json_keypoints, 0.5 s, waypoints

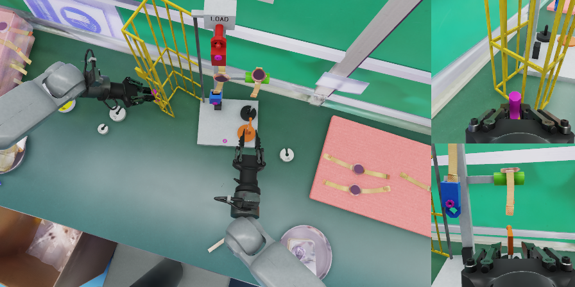R 558 -167 128, 95 19 -23, 20 -98 0, 35. L 615 156 65, 36 -68 -63, -88 -47 0, 17. Camera 295 -137 997, 23 7 -97, 28 -96 0
{"right": {"points": [443.8, -189.6, 155.3, 553.0, -139.8, 128.0, 563.7, -193.3, 128.0]}, "left": {"points": [571.7, 238.6, 140.7, 598.9, 147.8, 64.8, 631.4, 165.1, 64.7]}}

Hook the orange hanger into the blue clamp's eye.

{"right": {"points": [446.9, -187.5, 156.0, 559.5, -154.5, 128.9, 563.5, -174.1, 128.9]}, "left": {"points": [572.1, 239.1, 136.4, 606.6, 152.3, 60.4, 624.2, 161.7, 60.4]}}
